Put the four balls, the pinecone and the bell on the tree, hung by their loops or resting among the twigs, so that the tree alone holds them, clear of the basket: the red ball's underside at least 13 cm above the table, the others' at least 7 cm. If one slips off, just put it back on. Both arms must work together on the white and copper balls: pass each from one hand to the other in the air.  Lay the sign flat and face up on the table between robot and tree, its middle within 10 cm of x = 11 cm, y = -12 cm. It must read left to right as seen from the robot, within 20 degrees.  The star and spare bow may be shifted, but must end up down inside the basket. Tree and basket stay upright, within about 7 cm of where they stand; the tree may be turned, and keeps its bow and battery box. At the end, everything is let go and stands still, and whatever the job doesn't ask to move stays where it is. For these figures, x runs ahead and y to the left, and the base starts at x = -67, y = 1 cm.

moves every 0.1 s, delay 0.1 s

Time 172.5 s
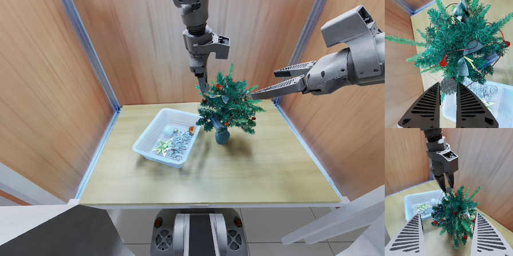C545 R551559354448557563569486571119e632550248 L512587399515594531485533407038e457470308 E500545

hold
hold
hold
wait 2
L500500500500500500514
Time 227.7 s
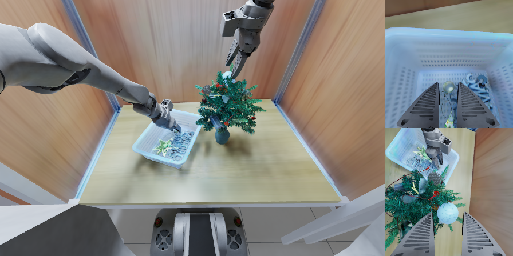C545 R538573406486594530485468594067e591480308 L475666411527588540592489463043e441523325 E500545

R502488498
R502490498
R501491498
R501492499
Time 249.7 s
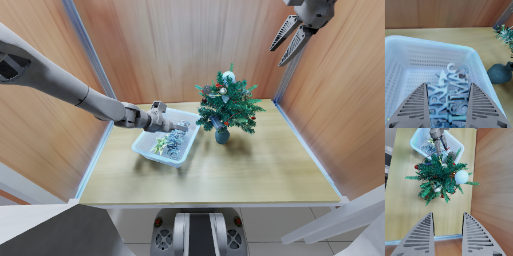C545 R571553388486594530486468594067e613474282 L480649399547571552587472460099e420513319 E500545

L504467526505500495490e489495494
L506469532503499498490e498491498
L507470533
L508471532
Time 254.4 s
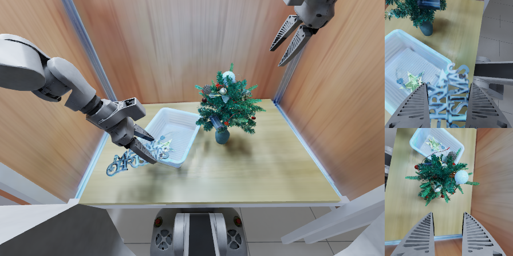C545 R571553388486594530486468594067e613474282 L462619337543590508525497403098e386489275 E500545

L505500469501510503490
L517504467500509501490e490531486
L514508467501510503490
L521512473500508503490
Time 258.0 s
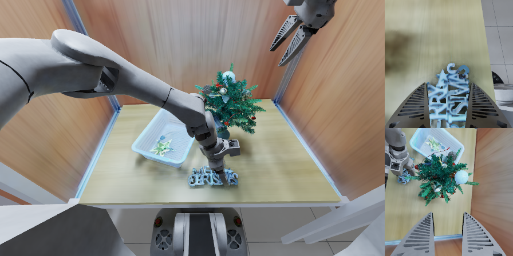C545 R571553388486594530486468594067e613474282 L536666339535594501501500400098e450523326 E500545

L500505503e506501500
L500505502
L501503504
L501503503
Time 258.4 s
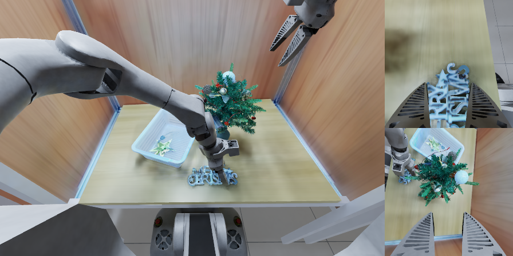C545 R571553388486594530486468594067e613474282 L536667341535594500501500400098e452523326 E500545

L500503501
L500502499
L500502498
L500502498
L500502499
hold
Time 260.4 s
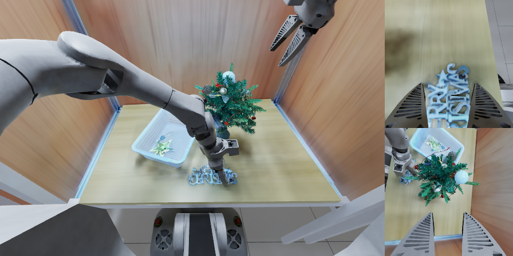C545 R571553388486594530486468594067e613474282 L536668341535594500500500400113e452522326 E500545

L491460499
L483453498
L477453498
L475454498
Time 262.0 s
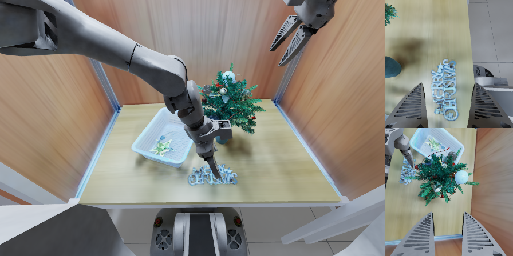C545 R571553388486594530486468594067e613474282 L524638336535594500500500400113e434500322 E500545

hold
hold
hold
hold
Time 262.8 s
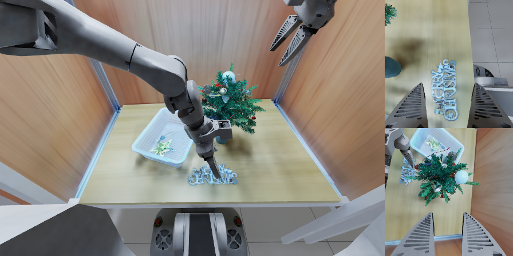C545 R571553388486594530486468594067e613474282 L524638336535594500500500400113e434500322 E500545

done
